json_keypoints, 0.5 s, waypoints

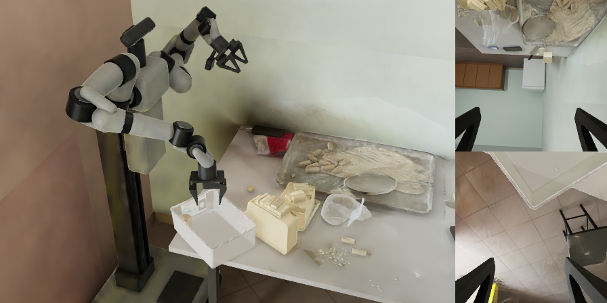R 358 -292 273, 6 -13 -99, 92 39 1, 66. L 274 254 478, 78 -1 -63, -1 100 -3, 89. Camera 849 -1448 1317, -29 77 -56, 94 35 0
{"right": {"points": [351.0, -277.0, 391.3, 319.0, -309.1, 272.3, 398.0, -275.8, 272.9]}, "left": {"points": [181.0, 254.9, 553.4, 273.4, 308.2, 475.9, 274.9, 199.0, 479.6]}}

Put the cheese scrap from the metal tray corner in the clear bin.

{"right": {"points": [351.0, -279.9, 392.8, 319.0, -312.2, 273.6, 398.7, -279.2, 274.5]}, "left": {"points": [267.4, 374.6, 546.2, 353.4, 411.5, 453.3, 374.6, 314.4, 498.7]}}
